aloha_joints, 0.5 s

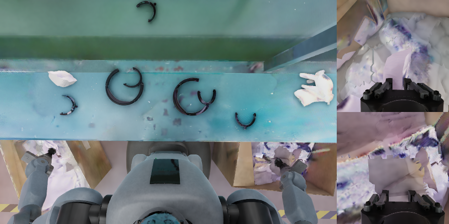R joints -110 46 30 67 72 -15 7, -44 -627 -272, 9 -23 -97, -59 -80 14, 37. L joints 101 -45 -30 -58 -92 17 -10, 0 654 -295, 8 23 -97, 83 -56 -6, 23. Camera 286 -14 1066, -4 1 -100, 0 -100 -1
[1.759, -0.780, -0.517, -1.020, -1.608, 0.304, -0.177, 0.22, -1.923, 0.799, 0.529, 1.168, 1.263, -0.255, 0.115, 0.36]

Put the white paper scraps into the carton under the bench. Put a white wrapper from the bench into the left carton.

[1.723, -0.789, -0.493, -0.975, -1.585, 0.301, -0.151, 0.59, -1.890, 0.809, 0.506, 1.129, 1.251, -0.255, 0.100, 0.74]
